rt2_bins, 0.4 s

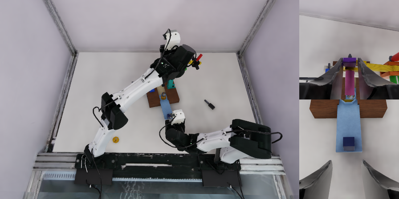R 201 -73 68, 92 21 -34, 22 -98 0, 46. L 431 -29 329, 94 23 -27, 23 -97 -2, 20. Camera -185 27 990, 49 1 -87, 1 -100 -1

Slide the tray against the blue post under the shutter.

0 142 132 123 130 127 130 119 127 127 128 129 127 128 255
